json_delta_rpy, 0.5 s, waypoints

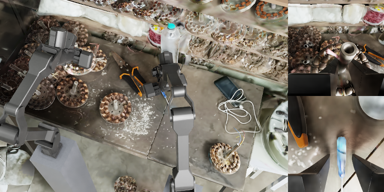R 420 -60 17, 21 15 -97, 62 -78 1, 36. L 318 273 268, 74 0 -67, -1 -100 -1, 13. Camera -371 -259 1313, 49 18 -86, 35 -94 0

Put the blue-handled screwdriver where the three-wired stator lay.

{"right": {"position": {"x": -3.2, "y": -20.0, "z": 67.7}, "rotation": {"roll": 0.3, "pitch": -0.8, "yaw": -2.4}, "grip": 0.43}, "left": {"position": {"x": -1.4, "y": -20.9, "z": -4.3}, "rotation": {"roll": 0.1, "pitch": 0.0, "yaw": -3.4}, "grip": 0.00}}
